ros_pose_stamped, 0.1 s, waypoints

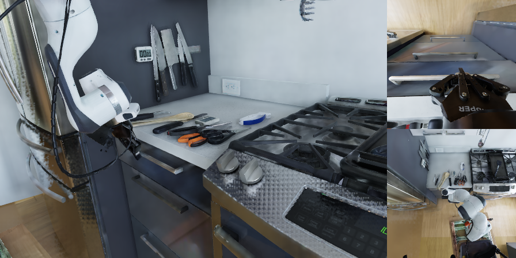R 528 296 -87, 35 -2 -94, 8 100 1, 0. Camera 48 -498 321, 66 67 -33, 69 -72 -7
pose: {position: {x: 0.5281, y: 0.2958, z: -0.0870}, orientation: {x: 0.042, y: 0.983, z: -0.003, w: 0.176}}
gripper: {position: 0.0000}

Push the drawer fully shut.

pose: {position: {x: 0.5367, y: 0.2947, z: -0.0917}, orientation: {x: 0.035, y: 0.984, z: -0.011, w: 0.175}}
gripper: {position: 0.0003}
